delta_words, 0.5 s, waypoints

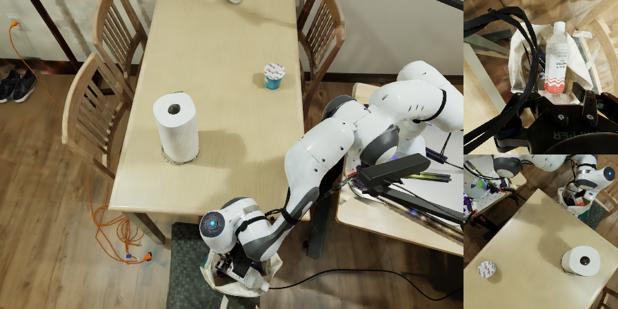R 20 1144 183, 19 98 -8, -49 2 -87, 71. Camera 1144, 1 89 46, 100 -1 0

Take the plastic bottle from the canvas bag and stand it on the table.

R left 2 down 21 near 29 tipnear 1 cw 2 close 1
